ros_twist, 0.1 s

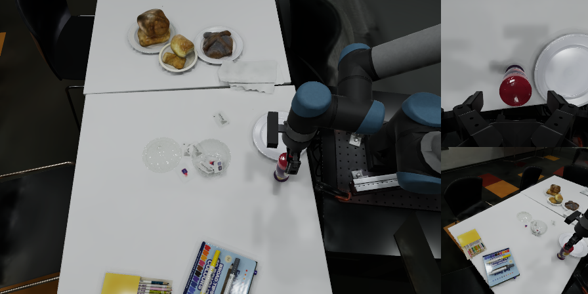R 339 93 145, 0 0 -100, 0 -100 0, 85. Camera 505 546 1060, 3 -46 -89, -100 -7 0

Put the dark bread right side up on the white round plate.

twist: {linear: {x: 0.060, y: -0.049, z: 0.019}, angular: {x: -0.01, y: -0.01, z: -0.06}}
gripper: {position: 0.085}
